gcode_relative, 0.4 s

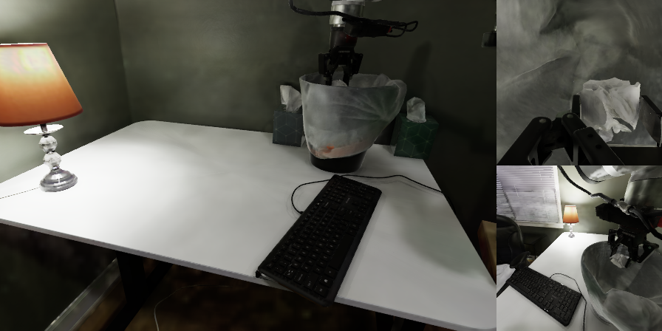R 520 -440 250, 0 3 -100, 64 77 2, 60. Camera 321 500 420, 42 -80 -43, -88 -47 1

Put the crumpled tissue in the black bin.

G91 G1 X-0.1 Y0.7 Z-80.0 A0.0 B0.2 C-0.2 S19.3
